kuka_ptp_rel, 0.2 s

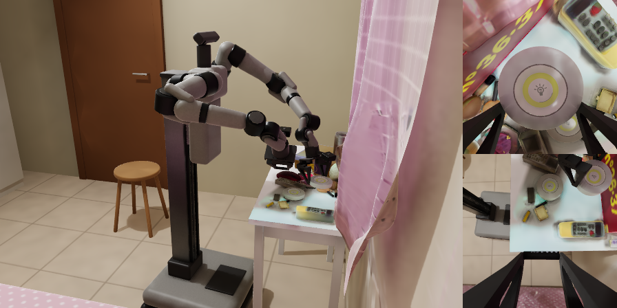R joints -10 87 -8 -122 26 4 -74, 441 -245 221, -6 56 -82, 100 9 -1, 43. L joints -59 8 -75 -65 84 48 18, 535 -28 101, 25 -19 -95, -61 -80 0, 86. Torso joints 627. Base. Camera 732 -1479 728, -34 87 -34, 93 36 0

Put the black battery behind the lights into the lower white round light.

R: PTP_REL {A1 0.08, A2 0.34, A3 0.00, A4 0.00, A5 0.27, A6 -0.12, A7 0.13}
R: GRIP(38.2)
L: PTP_REL {A1 3.48, A2 -6.66, A3 0.93, A4 9.07, A5 -5.25, A6 -0.53, A7 -3.09}
L: GRIP(70.2)
